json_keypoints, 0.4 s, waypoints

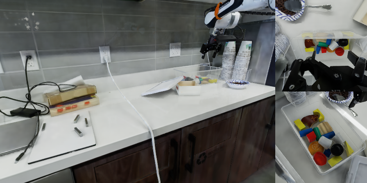R 769 -310 203, 28 -6 -96, 21 98 0, 88. Camera 43 627 329, 85 -42 -32, -45 -89 -4
{"arm": {"points": [735.7, -302.5, 318.1, 758.1, -363.1, 203.4, 780.6, -257.0, 203.0]}}

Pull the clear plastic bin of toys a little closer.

{"arm": {"points": [760.2, -327.4, 251.2, 785.2, -387.6, 136.9, 806.3, -281.3, 136.8]}}
